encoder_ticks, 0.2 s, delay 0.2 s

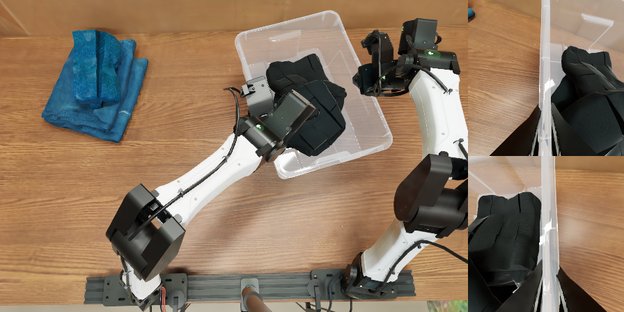R joints -10 113 100 -53 -19 -18, 477 -283 165, 44 25 -86, 25 -96 -15, 10. L joints -47 109 89 -37 -31 -56, 393 -38 168, 69 2 -72, 24 -95 20, 11. Camera 30 35 898, 33 -1 -94, -3 -100 0
1933,3335,3191,1440,1831,1838,10,1518,3288,3064,1625,1692,1410,11

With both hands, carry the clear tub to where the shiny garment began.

1873,3406,3259,1412,1824,1846,0,1530,3418,3209,1620,1739,1494,0
